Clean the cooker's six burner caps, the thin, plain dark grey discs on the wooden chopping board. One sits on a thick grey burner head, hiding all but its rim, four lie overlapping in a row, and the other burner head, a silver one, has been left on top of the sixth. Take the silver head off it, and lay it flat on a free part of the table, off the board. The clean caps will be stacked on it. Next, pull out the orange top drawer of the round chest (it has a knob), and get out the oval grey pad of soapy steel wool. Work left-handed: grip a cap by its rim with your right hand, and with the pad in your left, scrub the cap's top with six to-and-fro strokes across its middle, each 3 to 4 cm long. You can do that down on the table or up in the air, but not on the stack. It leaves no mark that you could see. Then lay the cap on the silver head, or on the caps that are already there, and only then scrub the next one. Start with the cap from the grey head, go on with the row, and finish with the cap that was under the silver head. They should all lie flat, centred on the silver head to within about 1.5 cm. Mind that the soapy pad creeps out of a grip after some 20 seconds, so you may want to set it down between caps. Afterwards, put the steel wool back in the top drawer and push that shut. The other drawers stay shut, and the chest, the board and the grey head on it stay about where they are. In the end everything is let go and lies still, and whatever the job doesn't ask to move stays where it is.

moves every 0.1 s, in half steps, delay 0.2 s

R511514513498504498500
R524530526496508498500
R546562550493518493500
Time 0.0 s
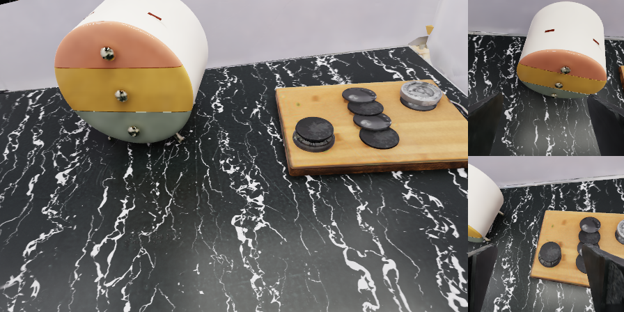C543 R549524349476519595597516521089 L437523343498518598599486504089

R564582572491524493500
R573592586493526491500
R578588595497528490500
R578582597501526490500
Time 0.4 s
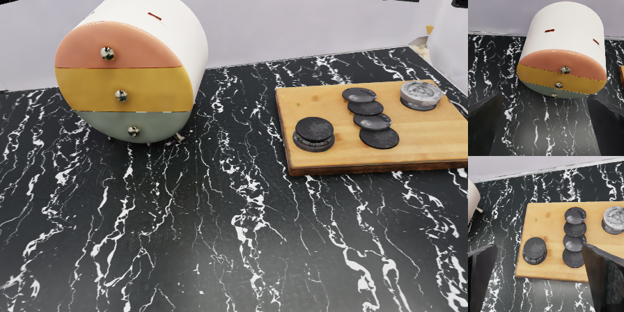C543 R557536355488528595599514509089 L437523343498518598599486504089

R578574601503526488500
R582570601503528488500
R586570602505530486500
R590570602505532484500
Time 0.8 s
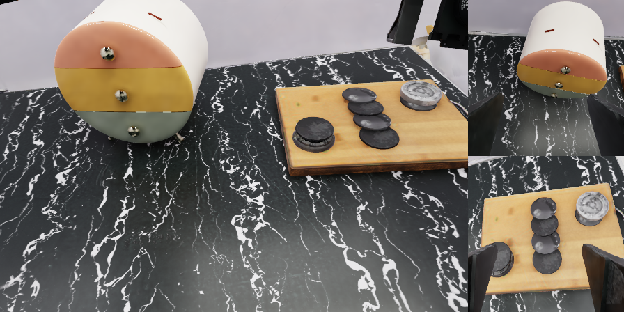C543 R569555368503537593599509494089 L437523343498518598599486504089

R594570602505534484500
R586568598507532485500
R578554597511528487500
R564540594517522487500
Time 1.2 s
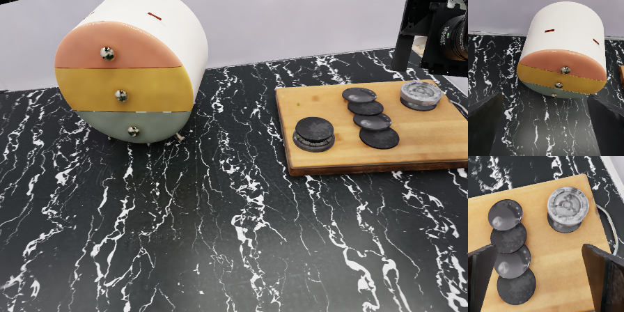C543 R581575381518545588598502480089 L437523343498518598599486504089

R555534589519518490500
R544524576519512492500
R535516565519508494500
R524490548519506494500
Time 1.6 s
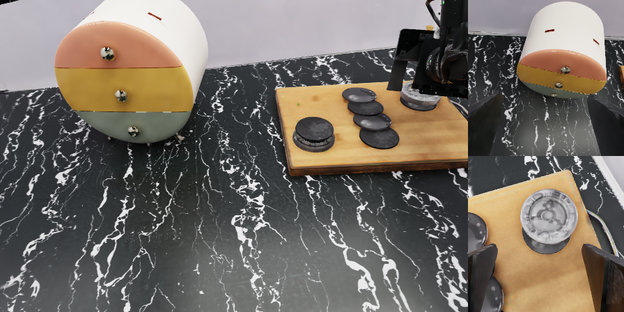C543 R589590391527547584596497471089 L437523343498518598599486504089

R519472538519504494500
R514462529518504496500
R512460525516504495500
R512466523512504495500
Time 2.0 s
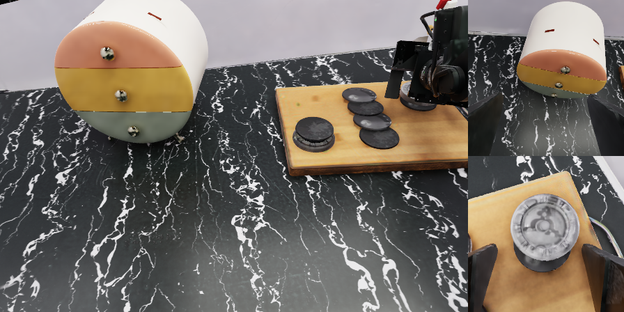C543 R592595395529545585595497470089 L437523343498518598599486504089

R512470519510504497500
R511474517508504497500
R509486509506504497500
R506496502
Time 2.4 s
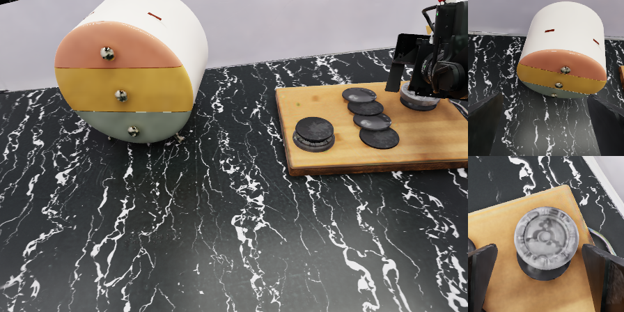C543 R592592397529540587595497469089 L437523343498518598599486504089

hold
R500506498
R498506498
R496506498
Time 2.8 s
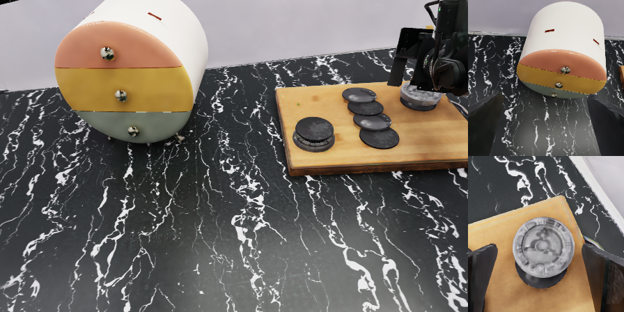C543 R593590398531538587594497467089 L437523343498518598599486504089

R496504498
R498504498
R496504498
R498504498
R498504498
R498504498
R498504498
R498504498
hold
R498504498
R498504498
R498504498
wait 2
R505510506
R511518515
R510526519
R510522525
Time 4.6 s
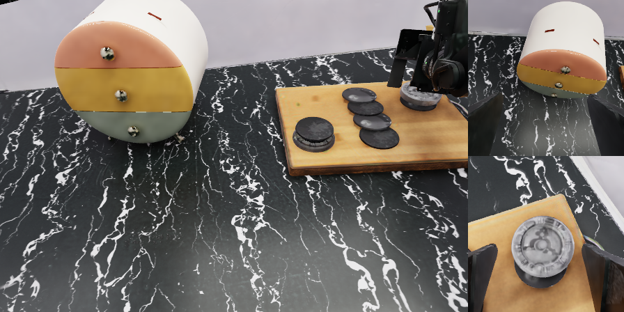C543 R593591398532539587594496467089 L437523343498518598599486504089

R508510525506498501500
R506502527510498501500
R502502524512498501500
R500508520510496501500
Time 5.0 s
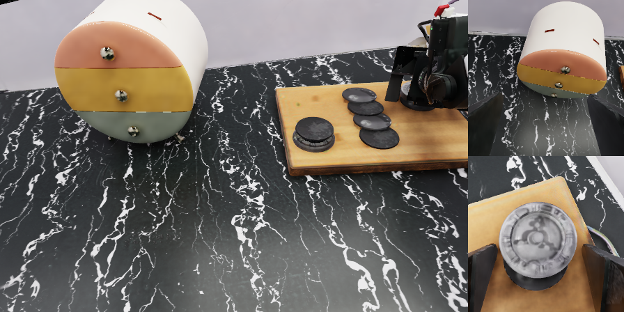C543 R595599398532542585594495467089 L437523343498518598599486504089

R501506516506496501500
R499506510
R500506504
R500506504
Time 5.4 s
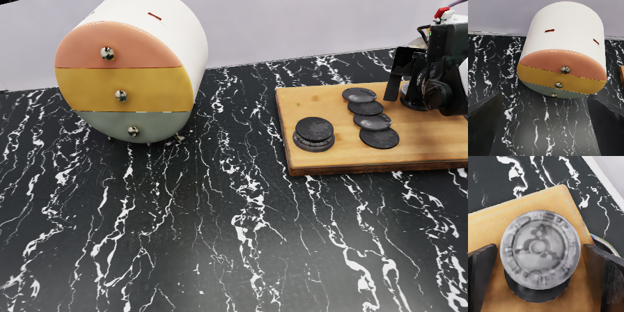C543 R595600401532538587594497466089 L437523343498518598599486504089

R500506504
R500506504
R500506502
R500506502
R500506500
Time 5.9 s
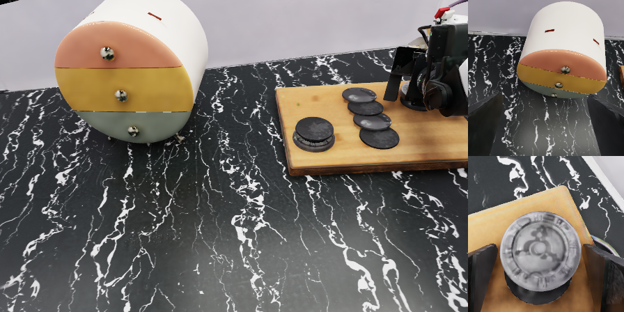C543 R595600401532537587594497467089 L437523343498518598599486504089

R500506500
R498506498
R498506496
R500506496
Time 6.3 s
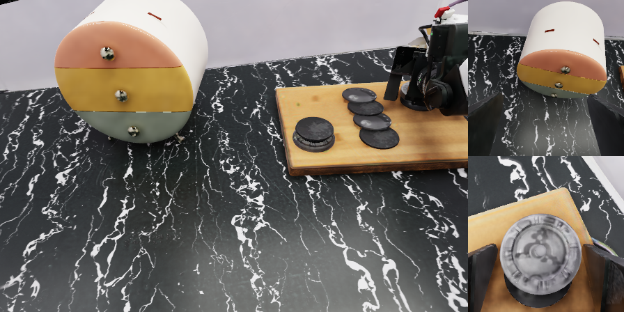C543 R595600402531537587595497468089 L437523343498518598599486504089

R498506496
R498506496
R498506496
R498506496
R498506496
R498506496
R498506496
R498506496
R498504496
R498506496
R500506496
R500504496
R500504496
R500504496
R500496496498500500471
R500488496498500500471
R500488496498502500478
R500490496498502500484
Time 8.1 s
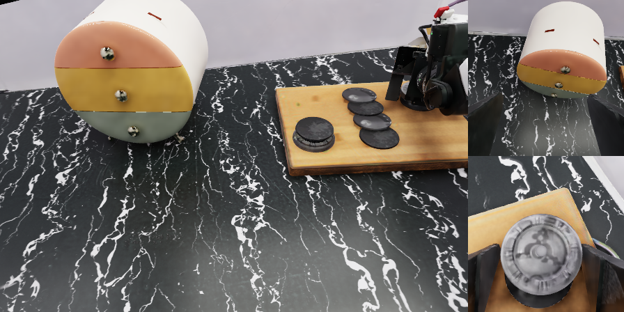C543 R595600402531538587595497468080 L437523343498518598599486504089

R500490496500502500484
R502490496500502500484
R504488496
R502490494
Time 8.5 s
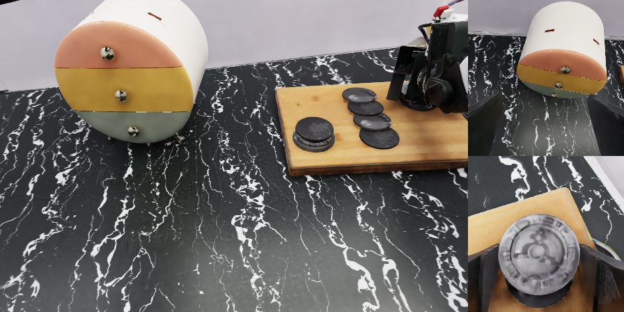C543 R595600402531538587595497468077 L437523343498518598599486504089

R502464496
R502440498
R497406494504496500490
R491372493510492501490
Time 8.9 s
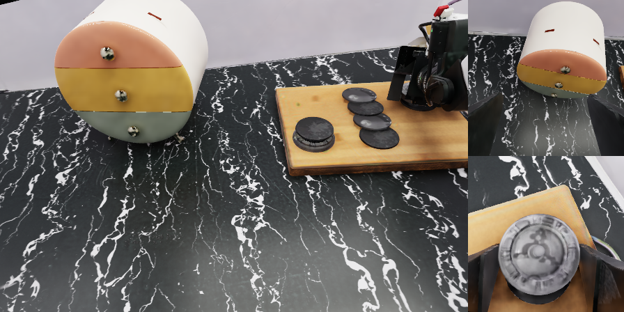C543 R595600400531541586595496468077 L437523343498518598599486504089

R457372466518464502490
R425382441524440502490
R397414411526418502490
R384438402524406504490
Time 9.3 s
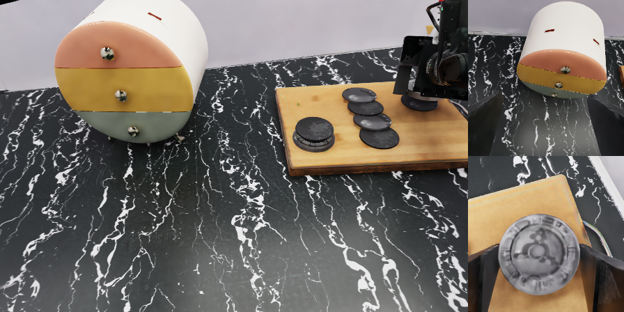C543 R592592393525548584597495475077 L437523343498518598599486504089

R376444403528398504490
R372438405532394507490
R368434403534392507490
R364436398534390507490
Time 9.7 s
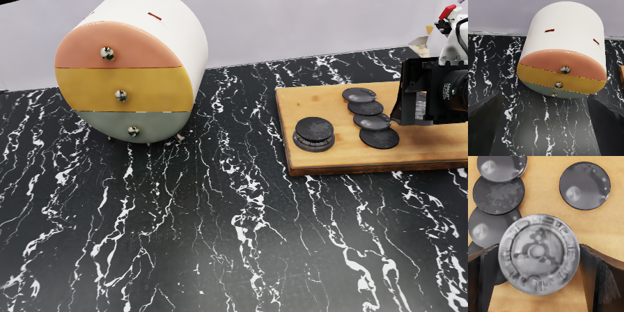C543 R578592372488552585599500514077 L437523343498518598599486504089

R363444390532390507490
R365452382528390506490
R366460374525390508490
R365466366523388508490
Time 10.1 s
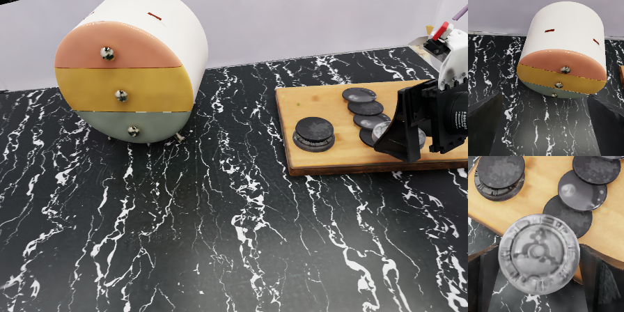C543 R560589354448547572582504557077 L437523343498518598599486504089

R382488382521400510490
R400508397519416510490
R437536438517444509490
R460554471519464510490
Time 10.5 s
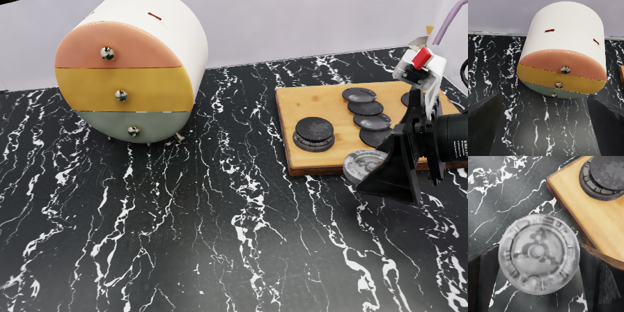C543 R543589335420544541547505588077 L437523343498518598599486504089

R478544500521478510490
R482520523529486510490
R481492537537488513490
R479484538537488513490
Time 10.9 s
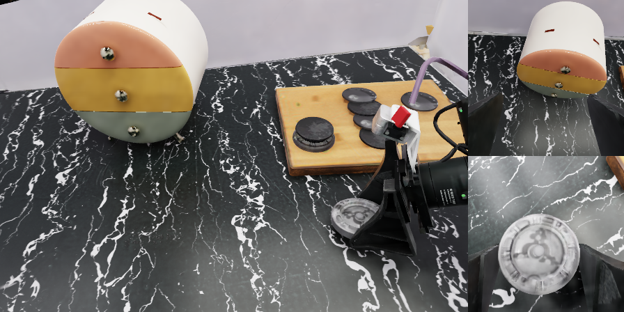C543 R539602325415547525534513593077 L437523343498518598599486504089

R479488532533488513490
R484494527527490510490
R486494521521492508490
R489492515518494505490
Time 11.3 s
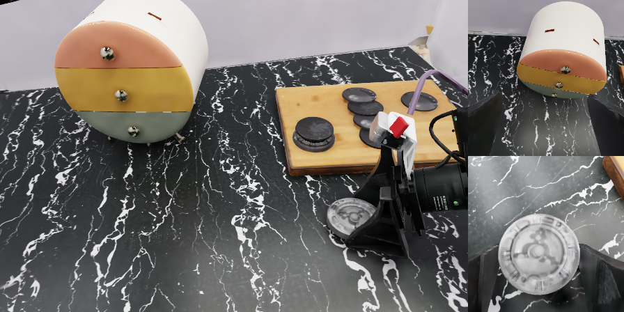C543 R538604327413543526532506595077 L437523343498518598599486504089

R491492511514496505490
R491490509512496505490
R491490509512496505490
R491490509510496505490
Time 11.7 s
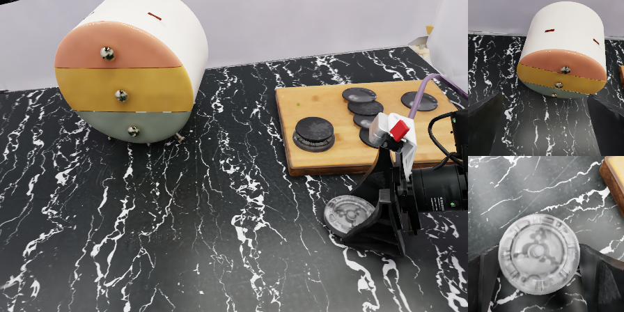C543 R537605328412540527530503595077 L437523343498518598599486504089

R493490509510496505490
R493490507508496503490
R496490506506498502490
R496490506506498502490
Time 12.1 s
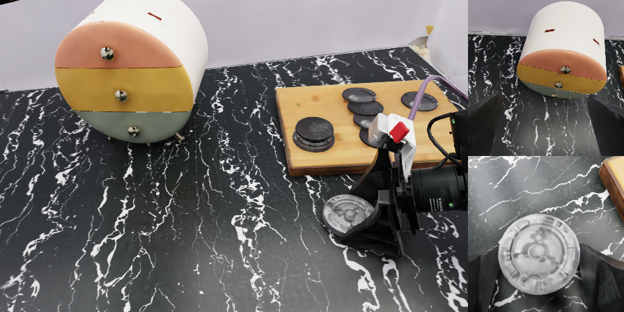C543 R537605329412539527529501596077 L437523343498518598599486504089

R498490506506498502490
R498490506
R498492506
R498492504
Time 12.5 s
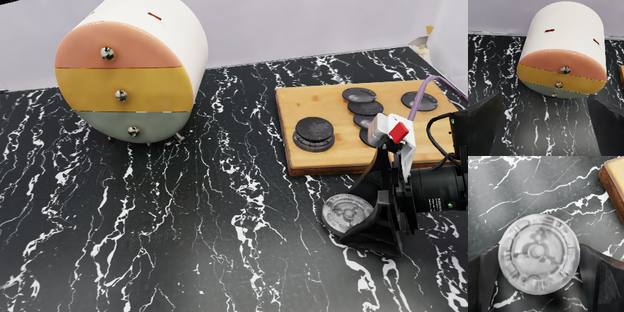C543 R537605329412539527529500596077 L437523343498518598599486504089

R498494504
R500494502
R500496502
R500496502
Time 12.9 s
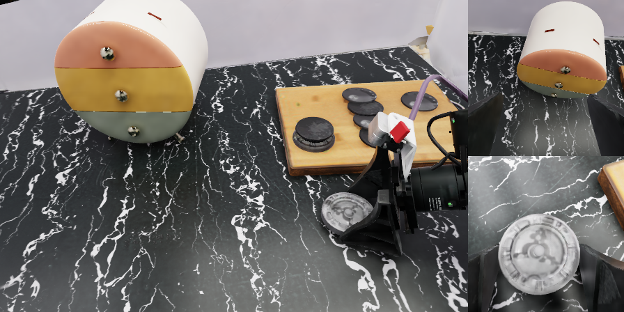C543 R536604329411538527528499596077 L437523343498518598599486504089

R500498504
R500498504
R500498504
R500498504
R500498504
R500498504
R500498504
R500498504
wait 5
R502502500
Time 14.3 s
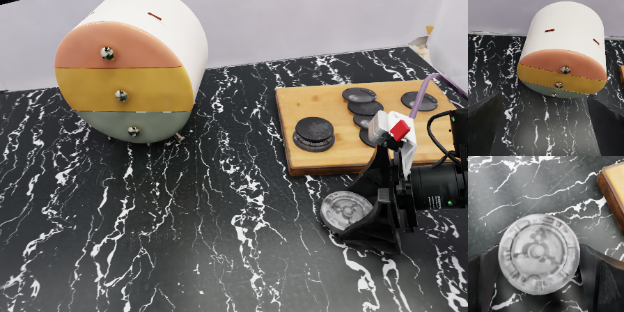C543 R536604329411538526528499596077 L437523343498518598599486504089

R502504500
R502504500500500500514
R502504500500500500512
R502504498500500500511
R502506498
R502506496
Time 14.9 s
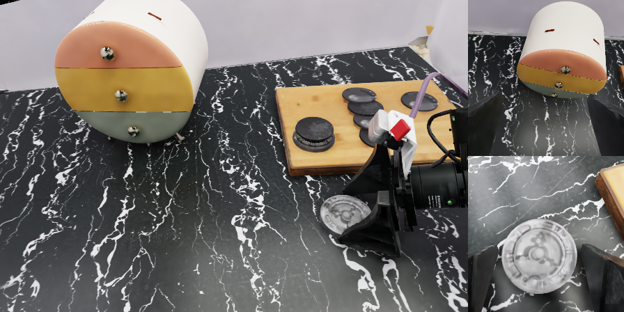C543 R536603330411537527528498596088 L437523343498518598599486504089

R502506496
R502506494
R500506496
R501506494
R500482496 L511522513498504504461
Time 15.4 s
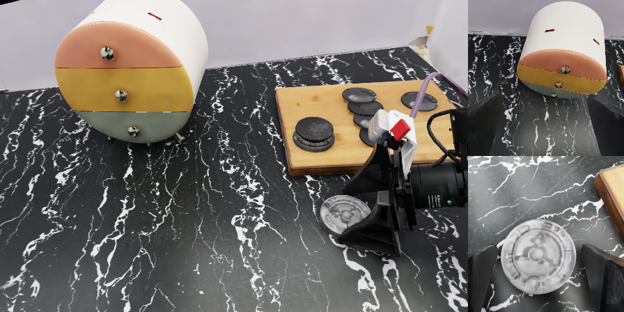C543 R536603330411537527528498596088 L437523343498518598599486504089

R500454496 L520544524495508508461
R500418504500502500500 L540588550491516513471
R499390512 L556618569490524519500
R496414544496512502500 L565612582494526520500
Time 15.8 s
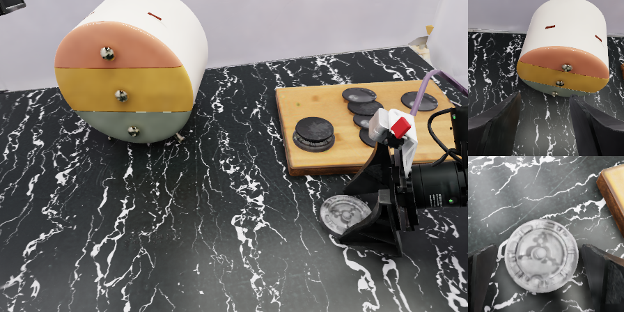C543 R536601330411537527528498596088 L438527344498520598599488504051

R496452570488522505500 L563590588498526518500
R494496596481530506500 L551542591509522511500
R496510622487538507500 L538510594514516505500
R494496646499542506500 L529488589516512501500
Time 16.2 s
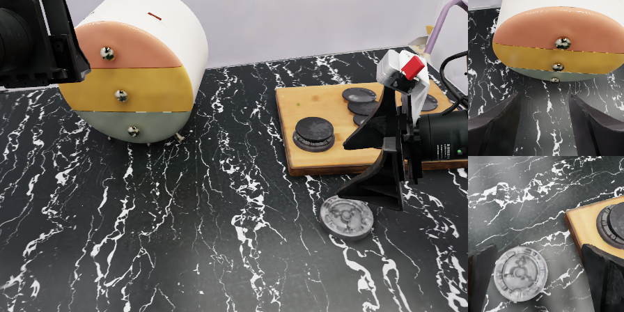C543 R535586338411534531531494595088 L445550355505533594600498496051

R495482660509544507500 L523470586518508500500
R494474662513544507500 L517446566522506498500
R497474660515544507500 L510438545522504496500
R500488624511538507500 L504440526520504496500
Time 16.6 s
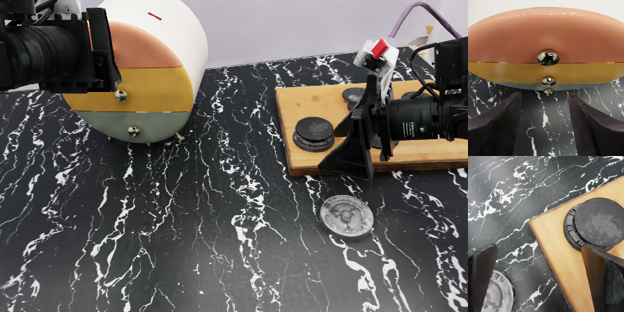C543 R534590355415534541545502590088 L450559366509536593600500490051

R502500593512532505500 L502444520516502497500
R503500554508524503500 L502448518516502497500
R503492536508518503500 L502450518514502497500
R502480528510512501500 L503458516512502497500
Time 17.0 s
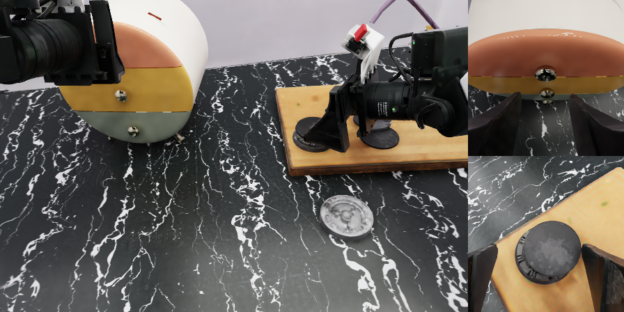C543 R533592371421531553556501583088 L450557368510533594599500489051

R502478524510510501500 L501472510508502499500
R502482522508510501500 L500490504
R502484520506510501500
R502486518506508501500 L500506498
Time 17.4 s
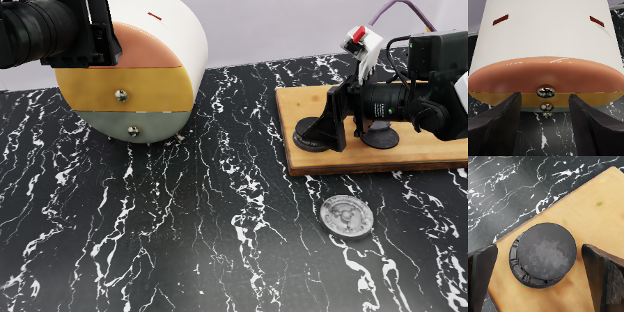C543 R533592373422530555558501582088 L450551370511527596599499489051

R501490512504506500500 L500506498
R501494506 L500506498
L500506498
L500506498
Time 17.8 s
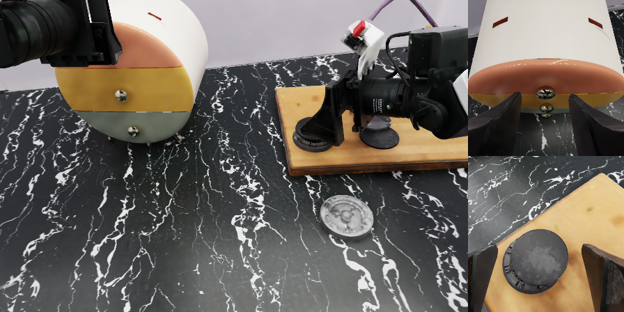C543 R534590375424528559561499579088 L450550370512527596599499488051

L500506498
L500506498
L500506498
L500506498
L500506498
L500506498
L500506498
L500506498
L500504498
L500504498
L498504498
L498504498
L498504498
L500504498
L500504498
L498504498
L498504498
L498504498
L502504504498500500495
L503506510498500500495
L503506516
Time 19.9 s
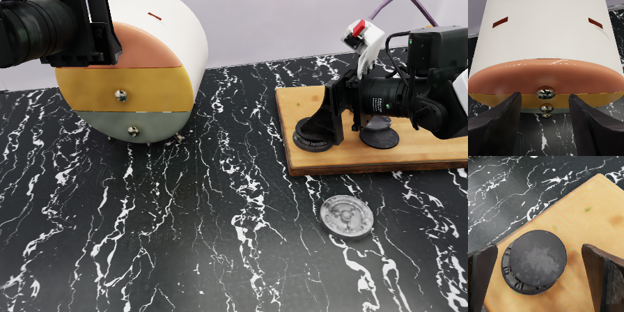C543 R534590375425528559562499579088 L450550371512527596599499488050

L504504520
L502496518
L503484516
L501474514506500499500
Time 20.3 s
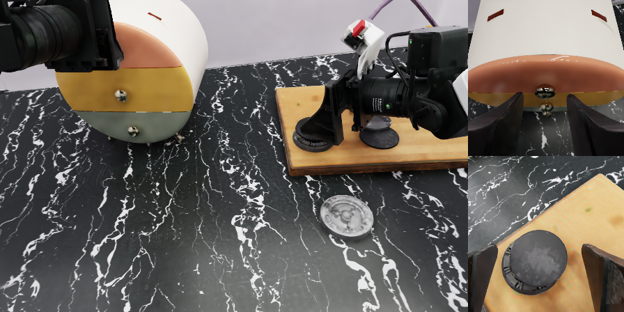C543 R534590375424528559561499579088 L451554371511529595599500488046

L501474512506500499500
L501472512506500499500
L501472512506500499500
L501474512506500499500
L501484508
L500496504
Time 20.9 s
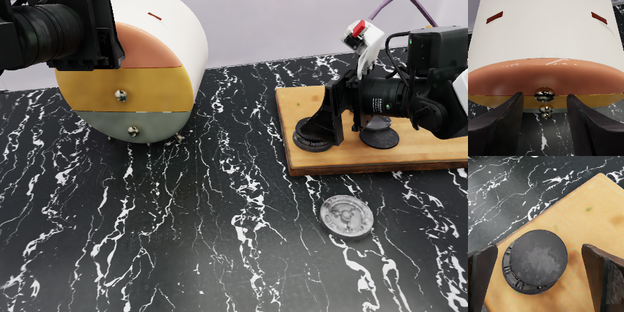C543 R534590375424528559561499579088 L451553372511529595599500488046

hold
hold
hold
hold
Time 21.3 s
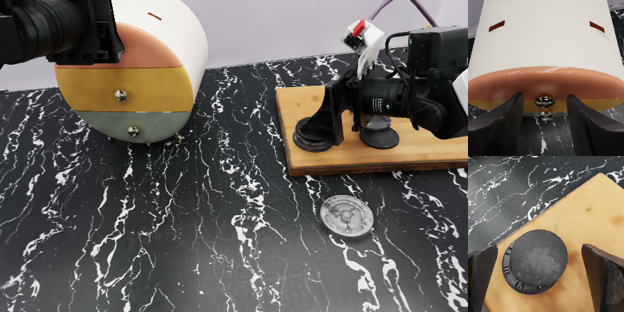C543 R534590375424528559561499579088 L451551373511528595599500488046

hold
L500498500500500500463
L500498500500500500463
L500498500500500500473
L500498500500500500491
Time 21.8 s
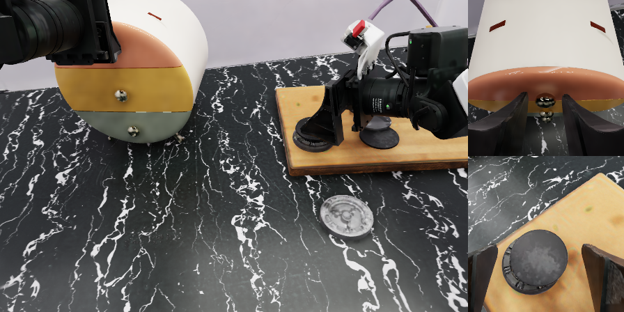C543 R534590375424528559561499579088 L451552373511528595599500488028

L500498500500500500490
L500498500500500500490
hold
hold
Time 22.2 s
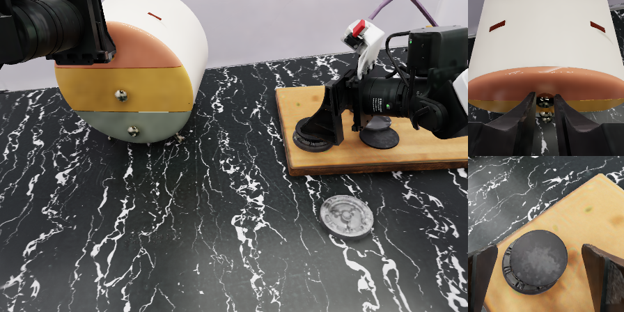C543 R534590375424528559561499579088 L451552373511528595599500488020

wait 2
L499498484
L497500468
L493500437
L490500409
L487500389
L485500386
L485500392
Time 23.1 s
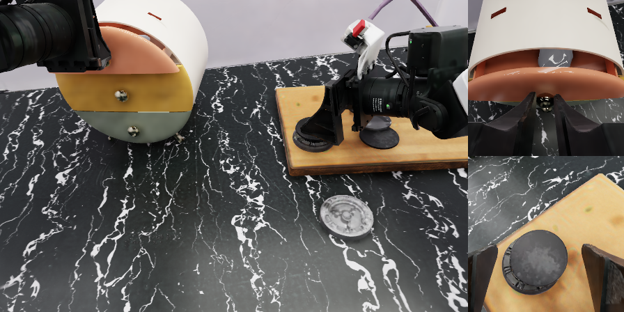C543 R534590375424528559561499579088 L450551366513529595599499487019

L485500396504494498490
L487500413504494498490
L488500429504494498490
L492498457504494498490
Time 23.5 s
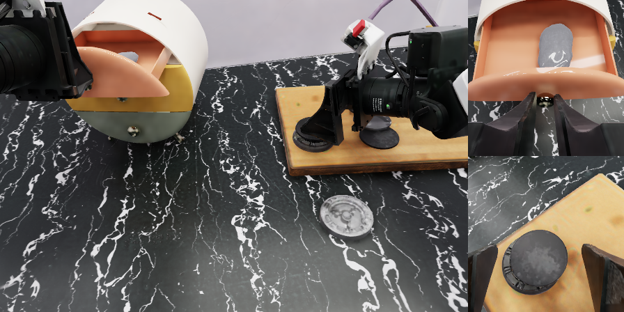C543 R534590375424528559561499579088 L449551350513530595599500486019

L494498477506494499490
L495498492506494497490
L496498496506494497490
L496498496506494497490
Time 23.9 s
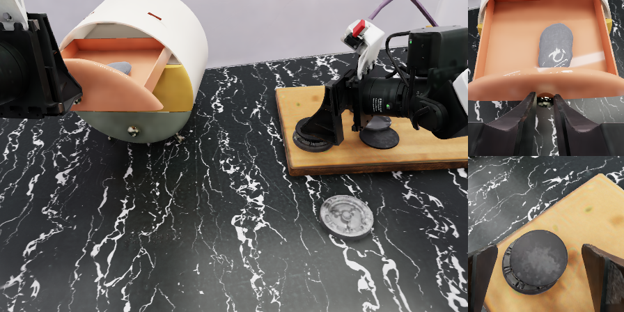C543 R534590375424528559561499579088 L448551344513530594599501486019

L496498496506494497490
L496498496506496497490
L496498498506496497490
hold
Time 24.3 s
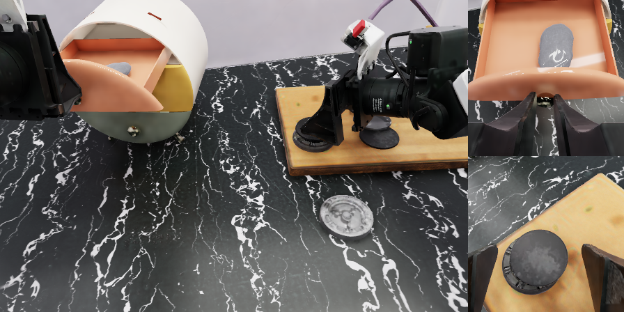C543 R534590375424528559561499579088 L448551343512529595599501487019

L498498504
L498500504
L498500504
hold
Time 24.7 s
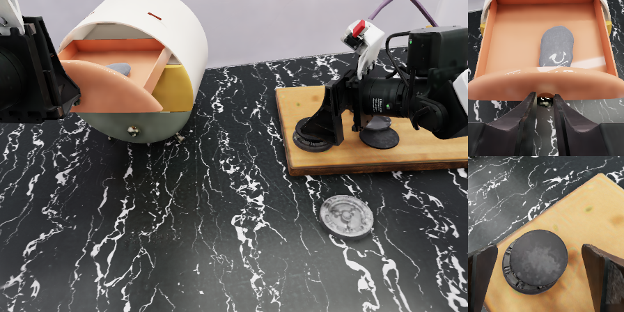C543 R534590375424528559561499579088 L448551343512527595599500488018

hold
L500500502500500500540
L500500502500500502540
L502502500498502502537
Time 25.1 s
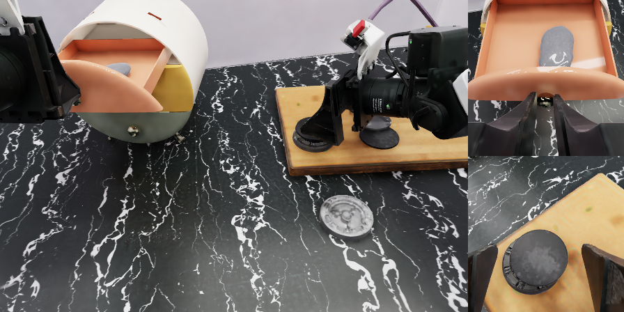C543 R534590375424528559561499579088 L448551343511527596599499488021

L504512496494504501505
L504516494492504501500
L506516495492506503500
L506514495492504503500
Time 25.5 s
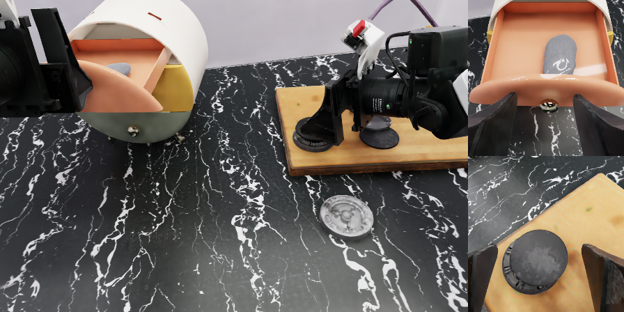C543 R534590375424528559561499579088 L447549344509524597600499491060

L504514494492504501500
L504510496494504501500
L502504498
L502484482498502500515
